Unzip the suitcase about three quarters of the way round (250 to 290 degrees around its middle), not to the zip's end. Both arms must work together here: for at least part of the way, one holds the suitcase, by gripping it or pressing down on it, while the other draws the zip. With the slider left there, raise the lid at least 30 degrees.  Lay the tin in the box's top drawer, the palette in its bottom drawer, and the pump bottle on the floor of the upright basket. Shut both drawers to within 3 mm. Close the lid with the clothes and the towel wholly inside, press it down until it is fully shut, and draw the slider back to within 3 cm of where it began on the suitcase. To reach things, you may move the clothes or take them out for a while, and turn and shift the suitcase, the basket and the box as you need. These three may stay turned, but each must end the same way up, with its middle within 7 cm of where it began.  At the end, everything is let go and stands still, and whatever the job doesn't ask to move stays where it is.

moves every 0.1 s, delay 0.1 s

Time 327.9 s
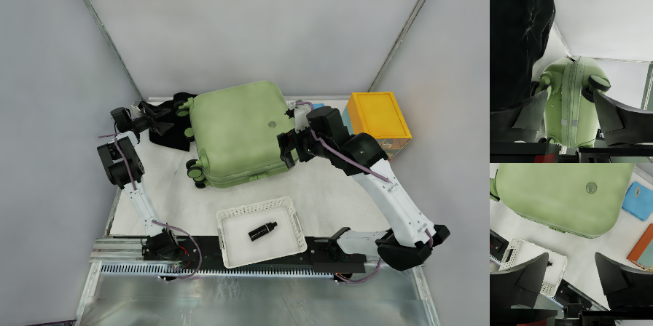C560 R533659352458566562583499556083 L414705427571515569513401508083

done
